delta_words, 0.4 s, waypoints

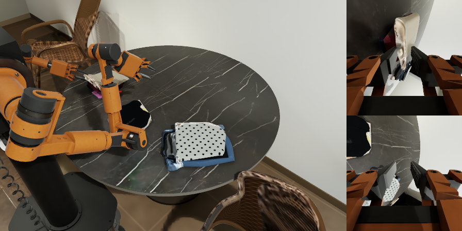R -102 690 1017, 48 66 58, 54 -74 39, 32. L -520 960 1383, 91 40 3, 37 -87 33, 29. Camera 1053, 0 68 74, 100 0 0

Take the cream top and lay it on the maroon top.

R left 2 up 1 away 2 tipaway 0 open 2 L left 21 up 5 near 6 tipaway 0 open 2
